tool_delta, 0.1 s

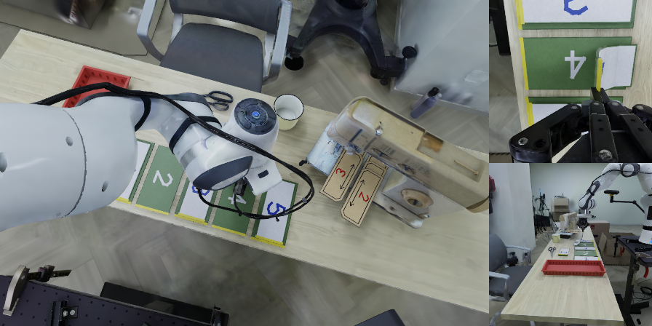R 45 760 221, 0 100 -1, 27 1 96, 4. Camera 910, 6 94 33, 100 -6 0

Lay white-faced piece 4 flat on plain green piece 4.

R500475522499500500497
